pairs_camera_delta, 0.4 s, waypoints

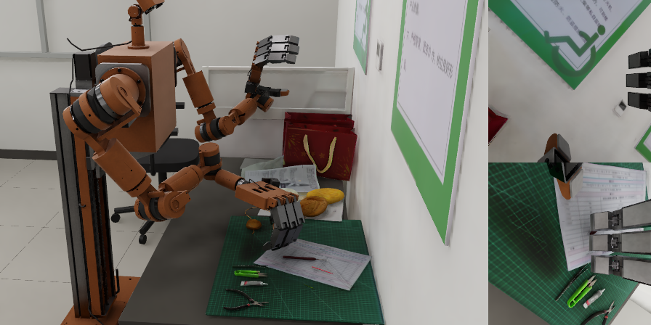R 106 223 1778, -7 89 44, 10 -44 89, 47, tips -135 -51 132, -146 -105 130, -125 -134 129, -101 -159 116. L 168 -316 2195, 92 38 6, 37 -85 -38, 121, tips -131 38 143, -217 178 106, -191 209 105, -162 233 93. Camera 866, 0 -94 -34

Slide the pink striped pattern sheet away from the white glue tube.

R: position x=+5 y=-6 z=+16 rotation rx=+0.2 ry=-1.4 rz=-1.2 grip=-1 thumb thumb_x=+0 thumb_y=+0 thumb_z=+0 index index_x=+0 index_y=+0 index_z=+0 middle middle_x=+0 middle_y=+0 middle_z=+0 ring ring_x=+0 ring_y=+0 ring_z=+0 | L: position x=+1 y=-1 z=+2 rotation rx=+0.2 ry=-0.1 rz=+0.0 thumb thumb_x=-1 thumb_y=-1 thumb_z=+0 index index_x=+1 index_y=-1 index_z=+1 middle middle_x=+1 middle_y=-1 middle_z=+1 ring ring_x=+0 ring_y=+0 ring_z=+0
